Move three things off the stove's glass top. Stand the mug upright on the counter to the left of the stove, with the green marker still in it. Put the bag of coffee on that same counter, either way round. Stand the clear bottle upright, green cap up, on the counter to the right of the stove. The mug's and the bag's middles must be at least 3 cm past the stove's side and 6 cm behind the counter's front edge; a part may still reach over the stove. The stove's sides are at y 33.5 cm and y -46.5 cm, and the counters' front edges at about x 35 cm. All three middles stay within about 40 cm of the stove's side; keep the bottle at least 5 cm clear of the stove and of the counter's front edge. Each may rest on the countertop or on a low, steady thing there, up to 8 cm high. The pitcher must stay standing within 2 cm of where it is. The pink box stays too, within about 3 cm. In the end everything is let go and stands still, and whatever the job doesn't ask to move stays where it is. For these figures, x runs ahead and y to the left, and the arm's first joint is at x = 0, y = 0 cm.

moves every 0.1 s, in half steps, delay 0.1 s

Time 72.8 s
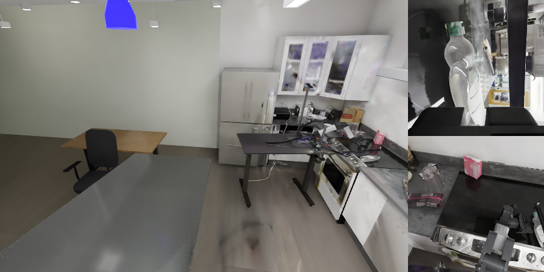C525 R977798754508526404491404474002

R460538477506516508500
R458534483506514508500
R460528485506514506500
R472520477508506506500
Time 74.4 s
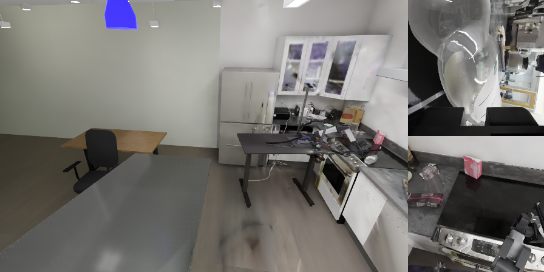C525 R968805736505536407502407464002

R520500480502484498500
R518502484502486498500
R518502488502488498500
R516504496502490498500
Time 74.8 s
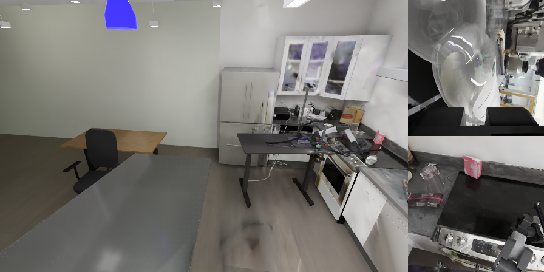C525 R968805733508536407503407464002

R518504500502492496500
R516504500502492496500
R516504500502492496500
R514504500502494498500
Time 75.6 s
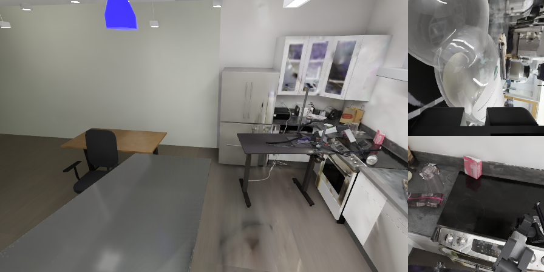C525 R970806733511538408504407463002

R504496500
R502496500
hold
hold
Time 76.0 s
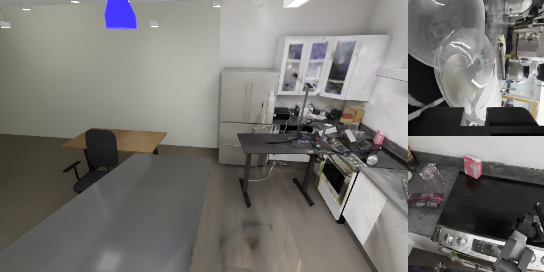C525 R971805733512537408503407463002

hold
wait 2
R499502526498506498505
R501502550496512496505
R506500576494516494506
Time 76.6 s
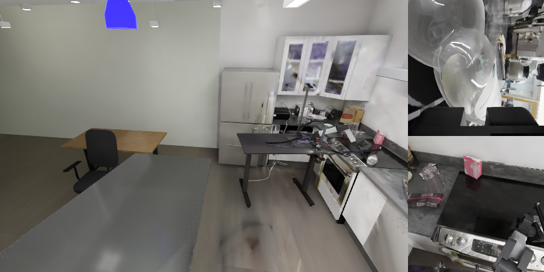C525 R971805733511536407502407464004

R512500600492518494505
R534492605494506496510
R546482599496494500509
R564470581500482502513
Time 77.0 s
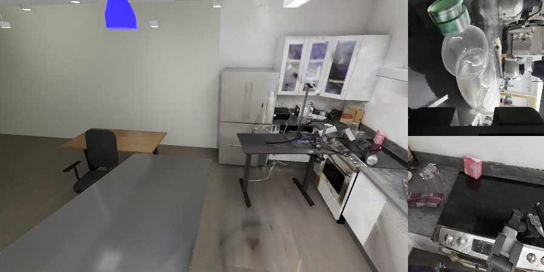C525 R977804747512533406499406467013

R576460570500474502509
R591448560502466500515
R605446558502460502509
R611454552504456502515
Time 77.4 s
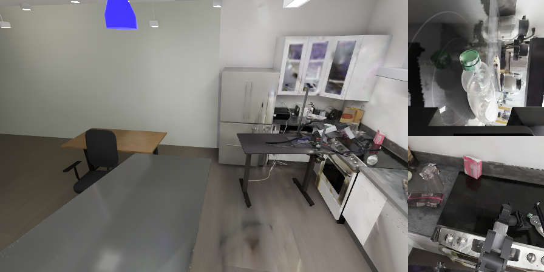C525 R991801759527533409504406467034

R611462548506456504509
R574498522508468510510
R536538497510478518500
R496570480509490524500
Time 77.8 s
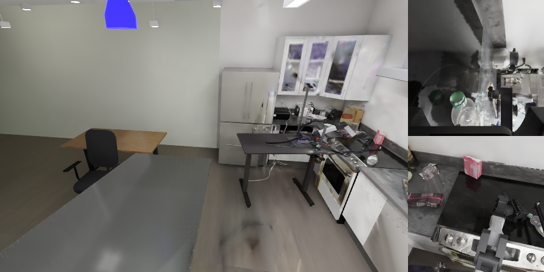C525 R999793764544532416505406467045

R475582471509498526500
R471558471506502520500
R478530478504502514500
R490506488502500508500
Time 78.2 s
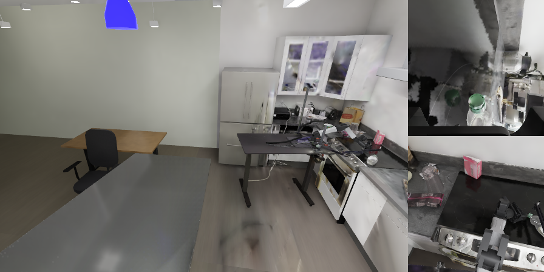C525 R999803761541539417514408464045

R496500496
hold
R496500498
R496500498
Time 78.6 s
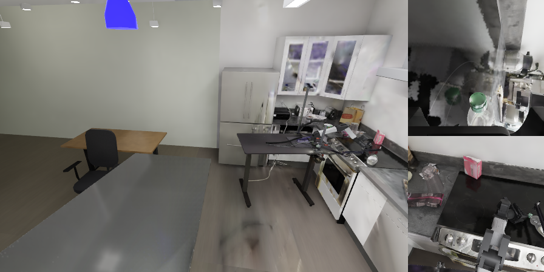C525 R999803761541539418516408464045

R496498498
R498496498
R498494496
R500492496
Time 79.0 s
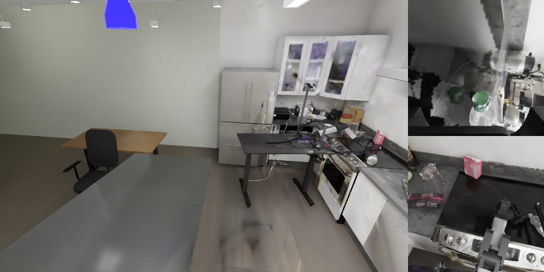C525 R999804761540541418518409463045

R500492496
R500492498
R502492498
R502492500
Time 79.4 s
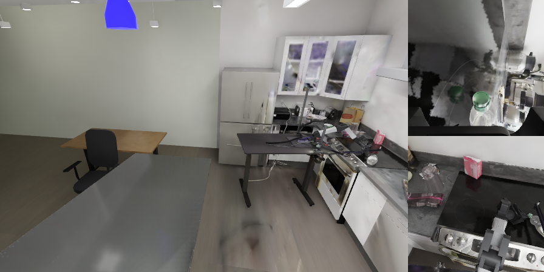C525 R999805761540541418518409463045

R502492500
R502492500
R502492500
R502492500
R502492500
R502492500
R502492500
R502492500
R502494500
R502492500
R506496494502496498500
R512498490504492500500
R518500482506484500500
R523504476506478502500
R527510473508470504500
R531508473508466502500
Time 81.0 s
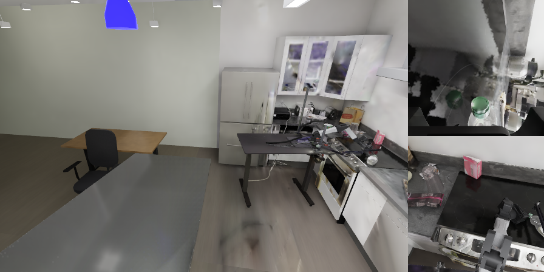C525 R999805757546544423522410462045

R539504477508462500500
R542500481506460496500
R544494487504460494500
R542490489502462494500
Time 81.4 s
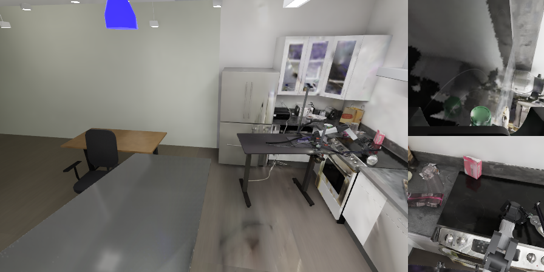C525 R999807753555549432529413461045

R534492491502466494500
R530492491500470494500
R522492494500480494500
R516492498498486494500
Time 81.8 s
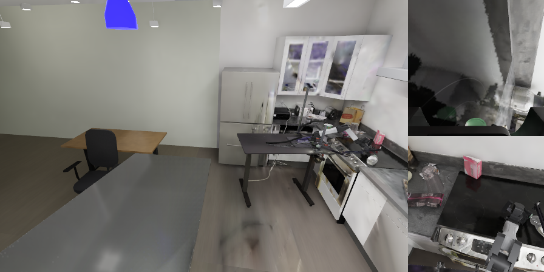C525 R999807751565550443535413464045

R510490502498492494496
R508488504498494494500
R504488502498496494477
R502486502498498494483
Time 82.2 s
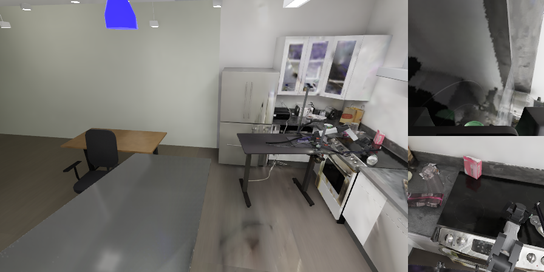C525 R999807752567550445535413465035

R502486502498498496469
R500486500498500496473
R500486500498500496474
R500486500498500496474
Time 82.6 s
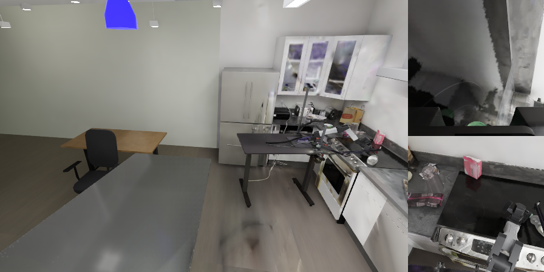C525 R999807752567550445535413465027

R500486500498500496474
R504478520
R505472538
R511470566
R518472588
R518482582
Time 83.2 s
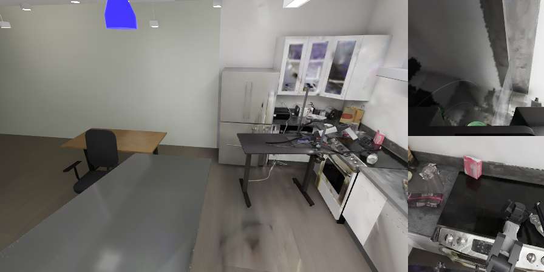C525 R999803757568549445535413466027

R516492586
R508498582
R500500580500508498490
R500496584500508498490
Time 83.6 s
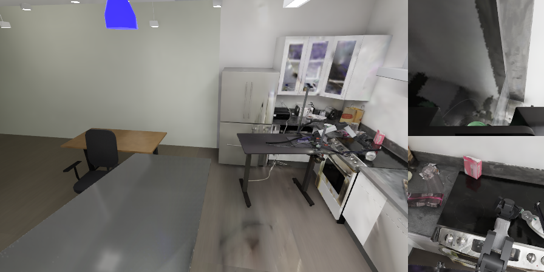C525 R999801770569549447536413467027

R504490592500508496490
R506488592500508496490
R506488592500508498490
R500492588500510500490
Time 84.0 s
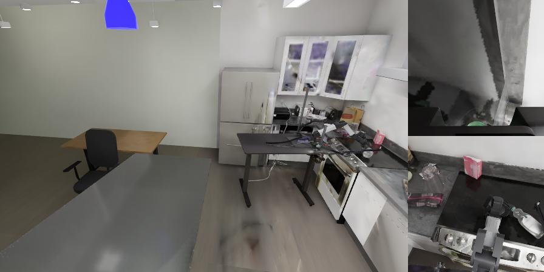C525 R999799785571547448535412468027

R496498576500510502490
R491504558500510504490
R491504546500510506490
R491502538500510504490
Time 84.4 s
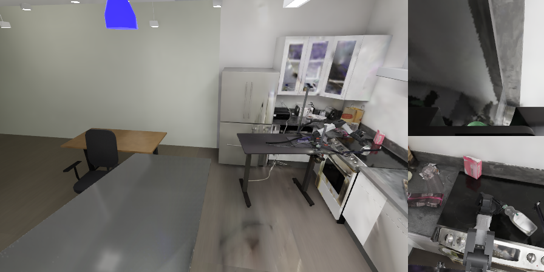C525 R999798796571546447534411468027

R491500534500510504490
R495496534500508504490
R499494532500506502490
R501492530500506502490
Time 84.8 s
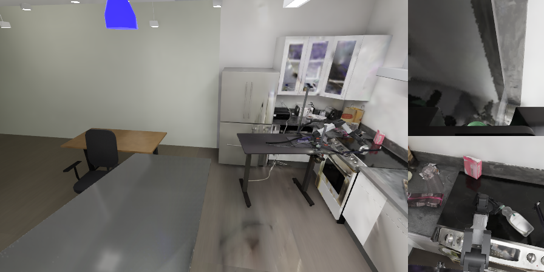C525 R999799799570547446534412467027

R501492526500506502490
R499494526500506502490
R499496528500506502490
R497500524500506504490
